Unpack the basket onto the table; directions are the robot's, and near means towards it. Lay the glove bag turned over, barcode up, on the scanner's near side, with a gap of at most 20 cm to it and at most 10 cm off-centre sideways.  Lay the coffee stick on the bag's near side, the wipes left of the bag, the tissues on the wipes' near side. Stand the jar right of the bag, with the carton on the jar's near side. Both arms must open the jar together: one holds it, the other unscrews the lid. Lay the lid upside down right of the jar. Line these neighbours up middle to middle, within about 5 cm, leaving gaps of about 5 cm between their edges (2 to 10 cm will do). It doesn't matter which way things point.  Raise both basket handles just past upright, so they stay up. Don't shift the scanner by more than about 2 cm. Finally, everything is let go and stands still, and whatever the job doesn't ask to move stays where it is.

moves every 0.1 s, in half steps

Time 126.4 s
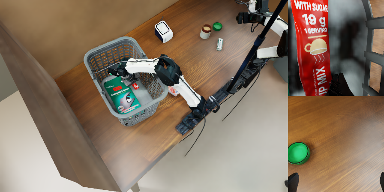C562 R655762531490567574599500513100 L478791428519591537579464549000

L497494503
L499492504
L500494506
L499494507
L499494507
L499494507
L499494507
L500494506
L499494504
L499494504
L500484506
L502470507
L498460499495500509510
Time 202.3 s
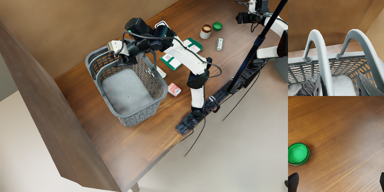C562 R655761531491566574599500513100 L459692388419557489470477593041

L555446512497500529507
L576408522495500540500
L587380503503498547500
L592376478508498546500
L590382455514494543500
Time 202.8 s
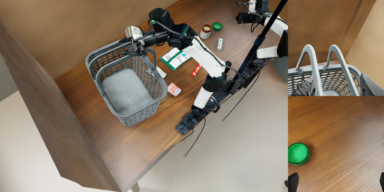C562 R655761531491566574599500513100 L471672392405529491481467592047

L589386450516494540500
L560432467511496525540
L531472482504498511540
L511500493500500500532
L501512498498502496515
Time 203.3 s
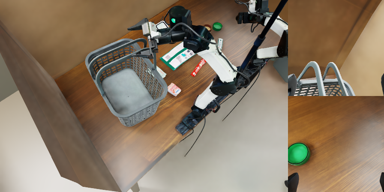C562 R655761531491566574599500513100 L480660387402515490485458590098

L503508500500502497507
L503508500
L503506500
L504504498
L506500500
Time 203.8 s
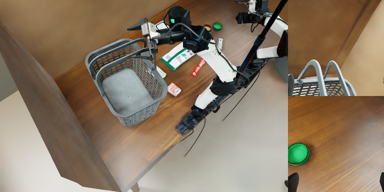C562 R655761531491566574599500513100 L480661387402516490484459590101

L506498500
L506496500
L504496498
L503498500
hold
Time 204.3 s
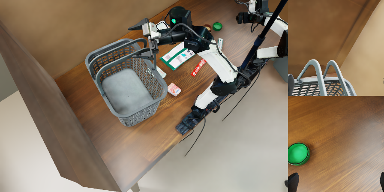C562 R655761531491566574599500513100 L480661387402516491485459590101

hold
hold
hold
hold
hold
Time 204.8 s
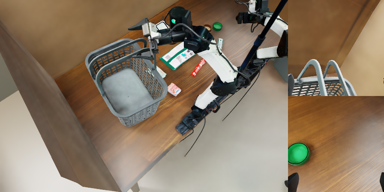C562 R655761531491566574599500513100 L480661387402516491485459590101

hold
hold
hold
hold
hold
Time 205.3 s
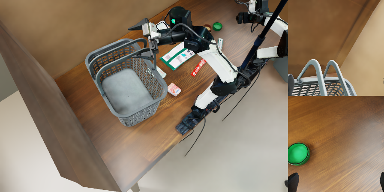C562 R655761531491566574599500513100 L480661387402516491485459590101

done
